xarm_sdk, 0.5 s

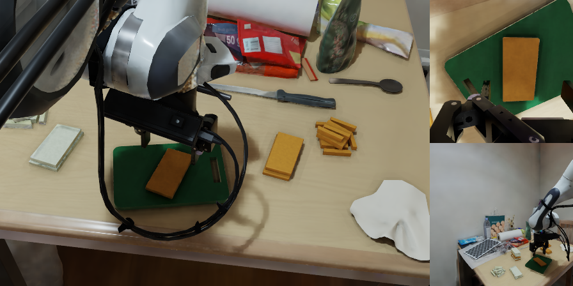R 587 -135 65, 0 0 -100, 28 96 0, 82. Camera 22 -199 743, 66 -1 -75, 7 -99 8
arm.set_servo_cartesian([586.6, -135.5, 65.3, 180.0, -0.1, 163.8])
arm.set_gripper_position(789)

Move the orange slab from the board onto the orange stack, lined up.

arm.set_servo_cartesian([584.0, -136.8, 30.7, 180.0, 0.1, 163.7])
arm.set_gripper_position(792)
